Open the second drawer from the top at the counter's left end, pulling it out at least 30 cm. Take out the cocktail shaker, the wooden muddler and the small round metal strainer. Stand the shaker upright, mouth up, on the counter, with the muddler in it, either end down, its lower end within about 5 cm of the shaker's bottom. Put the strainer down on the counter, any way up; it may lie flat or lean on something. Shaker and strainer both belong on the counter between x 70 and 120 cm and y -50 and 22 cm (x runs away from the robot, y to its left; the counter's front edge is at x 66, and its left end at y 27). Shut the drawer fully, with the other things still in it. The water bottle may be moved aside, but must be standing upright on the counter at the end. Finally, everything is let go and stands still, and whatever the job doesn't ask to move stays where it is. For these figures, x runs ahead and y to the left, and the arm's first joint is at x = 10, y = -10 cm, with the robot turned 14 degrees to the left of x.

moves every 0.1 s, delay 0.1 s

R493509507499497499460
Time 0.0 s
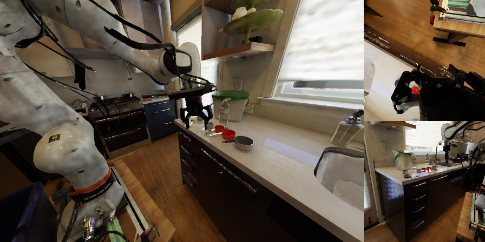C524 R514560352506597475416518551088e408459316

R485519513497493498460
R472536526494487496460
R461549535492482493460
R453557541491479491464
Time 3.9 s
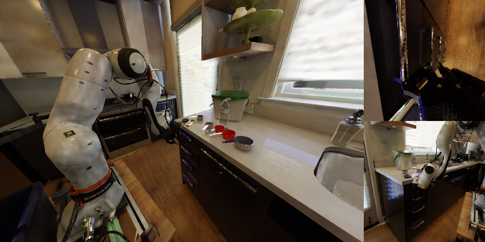C524 R485637436552585511427551454028e441486370

R527553509
R521541510
R517530509
R510517508
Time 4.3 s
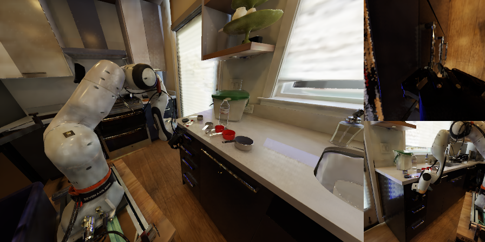C524 R492652436552585510427550454028e447498377

R506508506
R503502504
R502499503
R501499501501500501472
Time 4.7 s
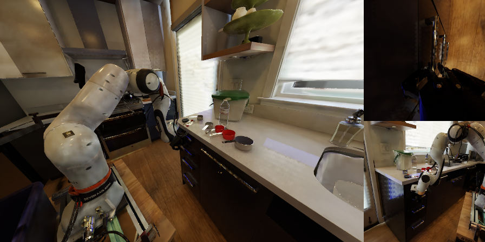C524 R494655438551585511427550454028e449502378

R500499500500500501472
R499500499500500501475
R499500500500500500484
R499500500500500500484
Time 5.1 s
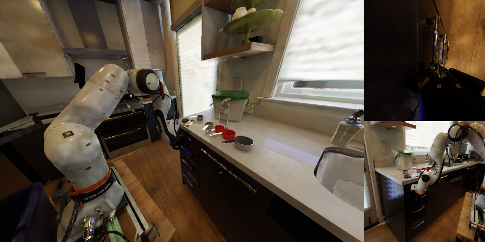C524 R495655438551585511427550454017e449502378

R499500500500500500484
R492500496
R486500492
R472500483
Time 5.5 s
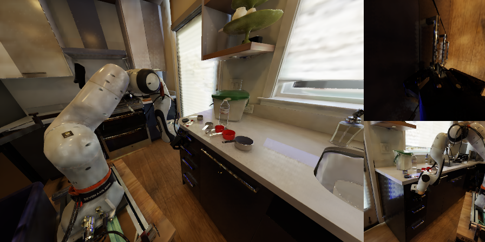C524 R495655438551585512426550454017e450502377

R458500474
R438500462
R424500452
R413500446
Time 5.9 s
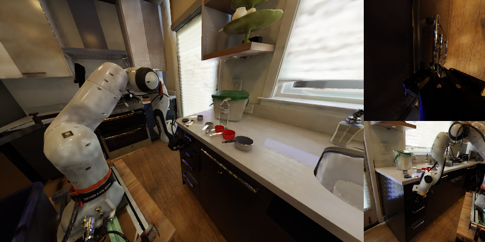C524 R489655435552585513427551455017e448499377

R409499443
R407499442
R408499442
R410499444
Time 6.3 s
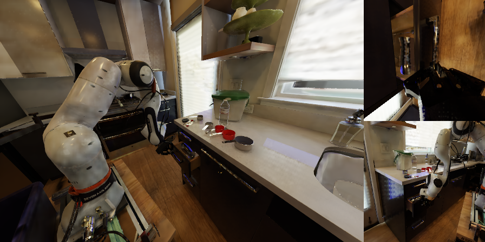C524 R468655422552585512427551455017e442493376

R412499445
R416499447
R419499449
R427499454
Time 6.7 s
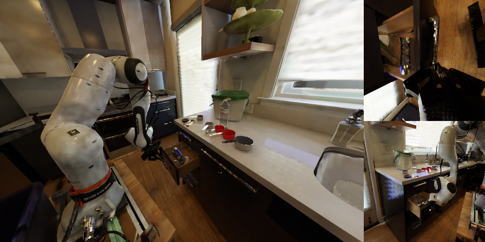C524 R446655408552585512427551455017e435489377

R433499458
R444499465
R452499470
R463499477
